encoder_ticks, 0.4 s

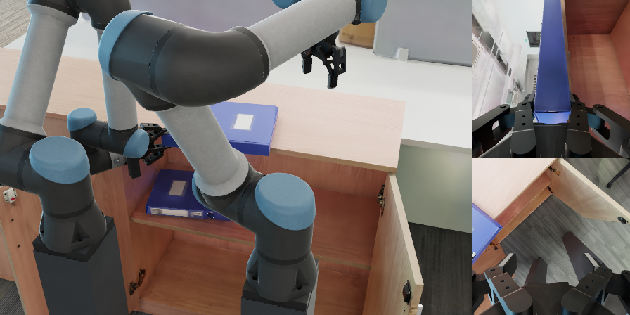R joints -204 -118 115 -90 -90 18, 333 -249 739, 3 -2 -100, -67 -75 -1, 85. L joints -186 -51 143 -92 -235 -90, 453 194 430, 75 -66 0, 0 0 -100, 35. Camera -902 -421 1336, 80 24 -55, 29 -96 0
-268,709,3358,1028,1024,2254,85,-69,1465,3675,1005,-626,1024,35

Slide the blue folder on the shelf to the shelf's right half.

-268,709,3358,1028,1024,2254,85,-69,1464,3675,1007,-626,1025,0
